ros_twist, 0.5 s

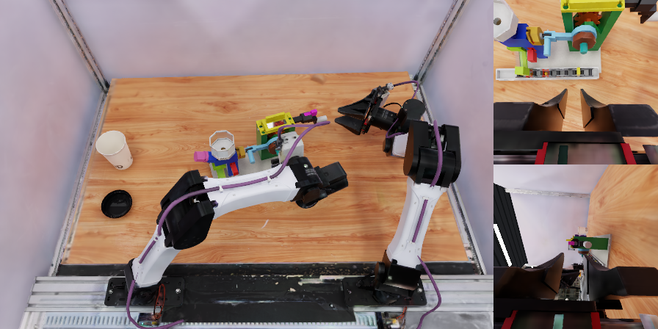R 474 -238 142, 46 89 2, 4 0 -100, 40. L 272 -61 123, 76 23 -61, 28 -96 -1, 27. Camera -179 3 955, 51 4 -86, 1 -100 -4

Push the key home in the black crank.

right_twist: {linear: {x: -0.013, y: -0.027, z: 0.000}, angular: {x: 0.00, y: 0.00, z: 0.00}}
right_gripper: {position: 0.040}
left_twist: {linear: {x: 0.000, y: 0.000, z: 0.000}, angular: {x: 0.00, y: 0.00, z: 0.00}}
left_gripper: {position: 0.028}
